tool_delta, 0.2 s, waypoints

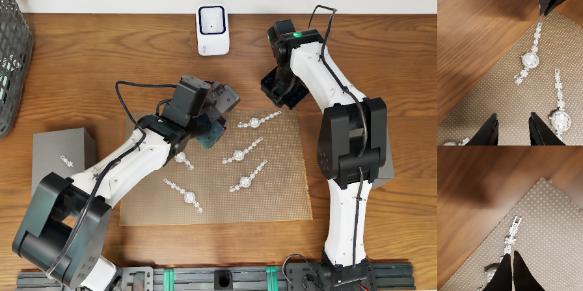R 182 845 442, 1 100 -1, 70 -1 -72, 2. L 28 780 365, 52 73 45, 66 -1 -75, 22. Camera 903, 3 93 36, 100 -3 0

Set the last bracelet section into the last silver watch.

R495494490501505481499 L465478472511486487501
